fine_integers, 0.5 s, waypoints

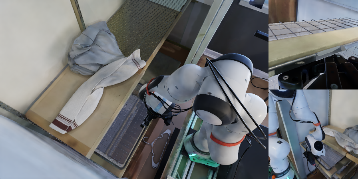R 331 37 -142, 24 54 -81, -7 84 54, 0. Camera 247 318 920, 20 -40 -89, -89 -45 0
33103,3672,-14228,-71,27724,8236,41

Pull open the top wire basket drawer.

25051,4094,-14228,1015,30596,8858,8
